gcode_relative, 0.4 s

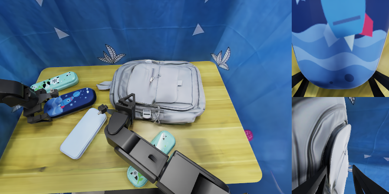R 484 86 76, 93 -28 -25, 24 -7 97, 43. L 458 476 15, 4 -7 -100, -91 -42 0, 99. Base. Camera 217 24 558, 50 1 -87, 1 -100 -1

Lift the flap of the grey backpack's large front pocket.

T1 G91 G1 X5.7 Y-1.9 Z-2.2 A0.3 B0.6 C-0.2 S43.5
T2 G91 G1 X0.0 Y0.0 Z0.0 A0.0 B0.0 C0.0 S100.0
